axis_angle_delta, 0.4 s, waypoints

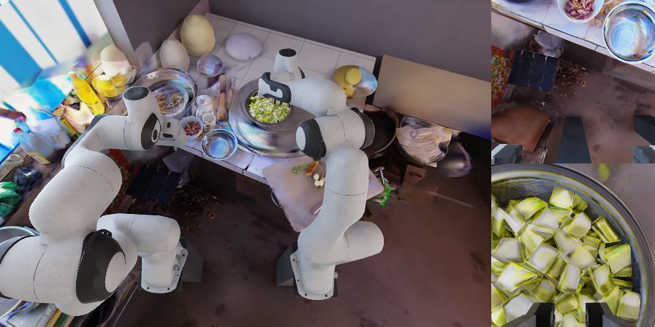R 695 -157 189, -1 0 -100, -7 -100 0, 22. L 329 304 321, 0 1 -100, -3 -100 -1, 78. Camera -176 -14 1142, 48 0 -88, 4 -100 2

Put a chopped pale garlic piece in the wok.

right position: -10.1 -8.8 0.3; rotation: 0.03 -0.11 0.99 2.3; gripper: 2.2
